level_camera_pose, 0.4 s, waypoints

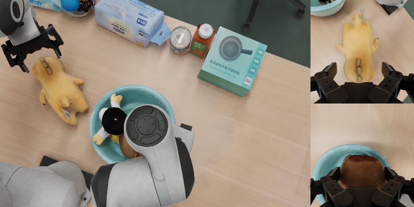R -2 849 66, 3 100 0, -30 1 -96, 85. L -310 853 284, 8 93 -36, -87 -11 -48, 85. Camera 1008, 0 98 19, 100 0 0
R499712267503600500470501404085 L422713321508593464413489452085

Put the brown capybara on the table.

R500712266503600501470502405085
